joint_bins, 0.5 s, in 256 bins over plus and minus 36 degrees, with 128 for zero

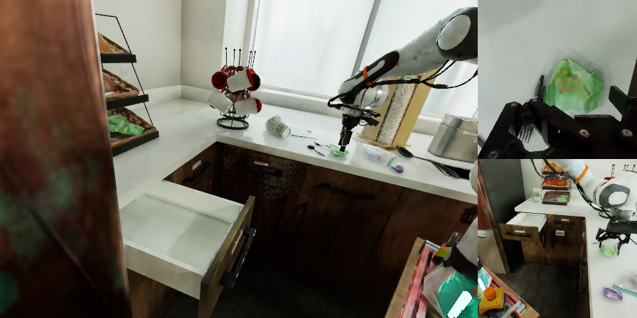R joints -41 28 0 -100 0 129 -69, 501 -433 37, 0 0 -100, -45 89 0, 88. Camera 152 653 389, 61 -67 -42, -69 -71 12

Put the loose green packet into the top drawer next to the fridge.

128 136 128 126 128 138 128 255
